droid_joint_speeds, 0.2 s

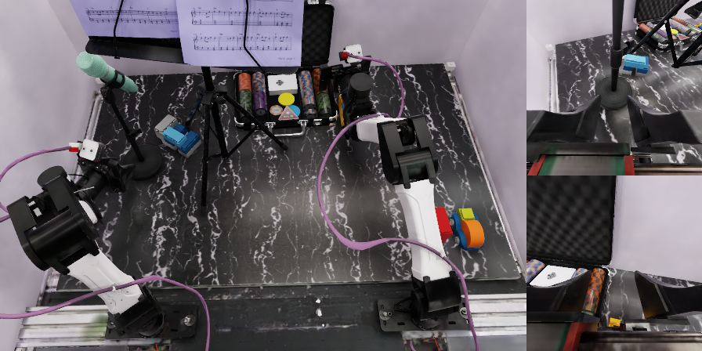R joints 11 151 103 52 1 -2, 695 -183 92, 99 16 5, 16 -99 5, 91. L joints 35 102 33 49 57 15, 385 409 87, 90 -39 -19, -39 -92 3, 55. Camera -176 22 945, 51 2 -86, -2 -100 -4

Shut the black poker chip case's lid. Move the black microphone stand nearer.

[0.01, 0.18, 0.33, -0.13, 0.02, 0.01, 0.00, 0.01, 0.01, 0.02, 0.01, 0.02, -0.01, 0.41]
